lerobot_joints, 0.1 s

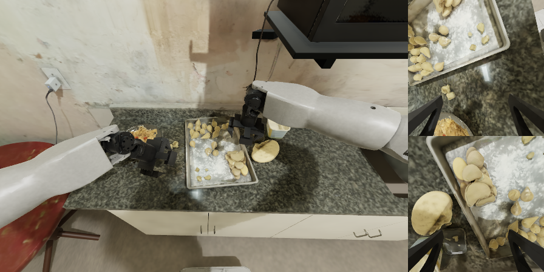R joints -75 -40 87 94 15 21 83, 594 -103 159, 0 1 -100, 25 97 1, 88. L joints 50 72 -67 -120 3 20 52, 486 206 158, 24 -41 -88, -90 25 -36, 88. Torso joints -81. Base. Head 0 50. Camera 163 62 691, 64 0 -77, -1 -100 -1
{"right_j1.pos": -75.0, "right_j2.pos": -40.2, "right_j3.pos": 86.8, "right_j4.pos": 94.0, "right_j5.pos": 14.8, "right_j6.pos": 21.4, "right_j7.pos": 83.0, "right_grip.pos": 98, "left_j1.pos": 49.6, "left_j2.pos": 71.5, "left_j3.pos": -67.4, "left_j4.pos": -119.8, "left_j5.pos": 3.1, "left_j6.pos": 20.2, "left_j7.pos": 51.8, "left_grip.pos": 98, "t1.pos": -80.7, "forward.pos": 0.0, "left.pos": 0.0, "turn_left.pos": 0.0, "pan.pos": 0.0, "tilt.pos": 50.1}

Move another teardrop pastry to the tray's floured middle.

{"done": true}
